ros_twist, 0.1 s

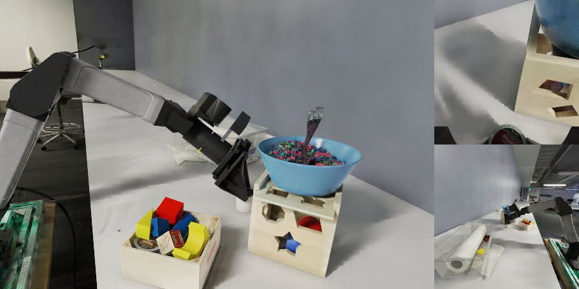R 540 -125 45, 66 -52 -54, -62 -79 1, 46. Camera 213 -621 361, 42 85 -32, 90 -43 5

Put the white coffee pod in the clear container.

twist: {linear: {x: -0.001, y: 0.076, z: 0.143}, angular: {x: 0.05, y: 0.03, z: 0.25}}
gripper: {position: 0.002}
